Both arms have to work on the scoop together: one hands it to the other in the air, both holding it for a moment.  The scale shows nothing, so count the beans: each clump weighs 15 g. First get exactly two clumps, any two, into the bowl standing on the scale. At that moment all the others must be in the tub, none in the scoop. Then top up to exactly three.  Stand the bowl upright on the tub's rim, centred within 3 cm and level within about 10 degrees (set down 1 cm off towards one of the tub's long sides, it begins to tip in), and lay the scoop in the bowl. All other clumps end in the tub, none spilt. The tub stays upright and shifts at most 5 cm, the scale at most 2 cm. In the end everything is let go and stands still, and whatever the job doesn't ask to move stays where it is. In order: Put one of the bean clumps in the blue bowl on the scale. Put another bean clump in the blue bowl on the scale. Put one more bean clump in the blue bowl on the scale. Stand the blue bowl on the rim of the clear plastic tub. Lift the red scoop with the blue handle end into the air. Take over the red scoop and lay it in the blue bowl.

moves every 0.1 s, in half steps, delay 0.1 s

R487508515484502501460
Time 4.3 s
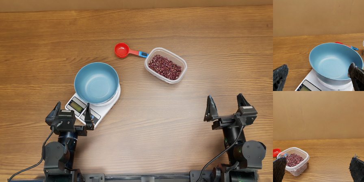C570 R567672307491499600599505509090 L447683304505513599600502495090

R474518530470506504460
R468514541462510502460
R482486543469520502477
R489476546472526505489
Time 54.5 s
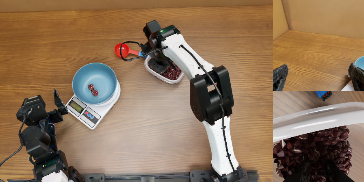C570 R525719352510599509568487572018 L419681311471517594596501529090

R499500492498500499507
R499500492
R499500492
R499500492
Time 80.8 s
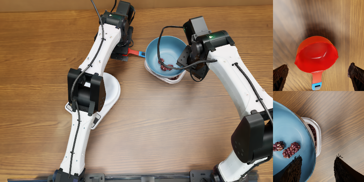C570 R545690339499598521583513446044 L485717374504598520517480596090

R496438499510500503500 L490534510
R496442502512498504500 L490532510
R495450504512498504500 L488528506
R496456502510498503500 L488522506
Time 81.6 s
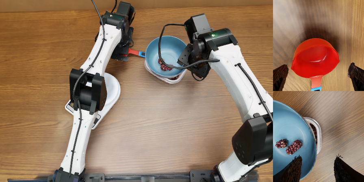C570 R545686338498598522583514446044 L485719375504598519517480597090

R497476500506498502500 L493514503
R497494500 L499506502
R497504498 L503500502
R498504499 L502496501
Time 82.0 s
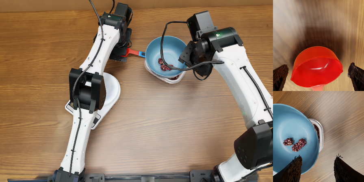C570 R545681338497597525583516446044 L484721375505598518516482597090

R498504499 L502496501
R498504499
R498504499
R498504499
R498504499
R500504500
R500504500
R501504498
R501504498
R500504500
R500504500
R500504500
R501504498
R501504498
R501504498
R501504498 L501500498500500500464
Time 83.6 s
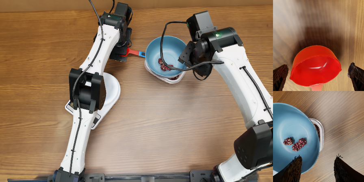C570 R544681338497597525583516447044 L484721375505598518516481597090

L500500500500500500464
L501500498500500500483
L501500498500500500493
L501500498500500500493
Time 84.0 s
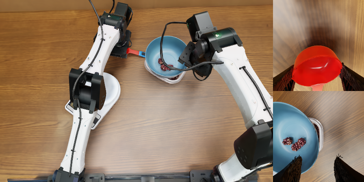C570 R544682338497597525583516447044 L484721375505598518516481597062

L498500499500500500493
hold
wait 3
R484498491507488497500 L488484496503500500490
R471494482512474496500 L476470493506500499490
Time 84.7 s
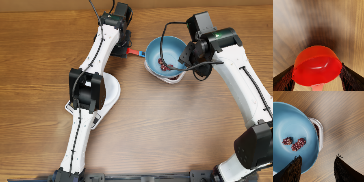C570 R544682338497597525583516447044 L484721376505598519516481597062

R459488471516462494500 L462448488506502499490
R459476471522458493500 L449424489507506497490
R462478471522456493500 L445402495511508495490
R465482470520458492500 L445384495513510495490
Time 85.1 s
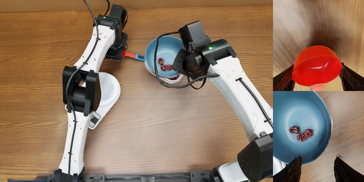C570 R537682334492594532592520465044 L479719371505599516517483597062

R479488481513470492500 L464404499512510496490
R477488481513470492500 L471412482511512495490
R472490480517466493500 L474422464506514495490
R478490482515472493500 L478432472506510495490
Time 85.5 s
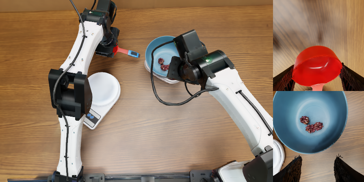C570 R532681331487592538597520484044 L472708369508598518521480596062

R478488479515470493500 L480424469511510495490
R472488480517468493500 L485428452511510495490
R478492482515474493500 L489440460510510497490
R477490481515472493500 L493438458511510495490
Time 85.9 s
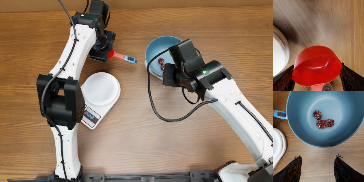C570 R526681327481589542598518505044 L470700359510598518526480595062

R474492482517468493500 L494442447511510495490
R477492484513474495500 L494452457508508496490
R475492480515470493500 L498450454511510495490
R471492479516466494500 L503454443512514494490
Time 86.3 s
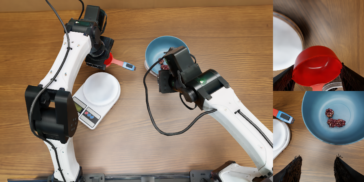C570 R522681324477586546597516520044 L469695351513597519529478593062

R475494480513472495500 L503464451509512494490
R473494479513470495500 L509460450510514493490
R467494477515466496500 L513464443511518491490
R473494479512472496500 L512470452510514493490
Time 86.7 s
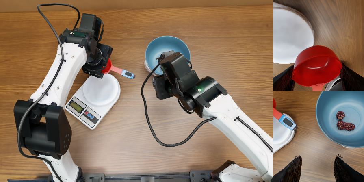C570 R517681321471583548592511537044 L469694340516597519534476591062

R472496478513470495500 L516466450512516494490
R466496476515466496500 L518470439512516494490
R472498480512472496500 L519474449509514494490
R472498478512468496500 L521472449510516493490
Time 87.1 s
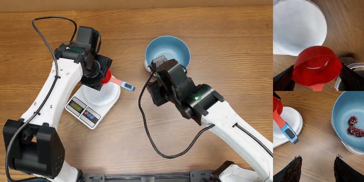C570 R512681318465580549586506552044 L470691329520596521538473588062

R467498477514466498500 L522476445510516493490
R470496476511470498500 L520480448507514493490
R467498474514468498500 L516476477509510494490
R462500473517462497500 L511480498508506496490
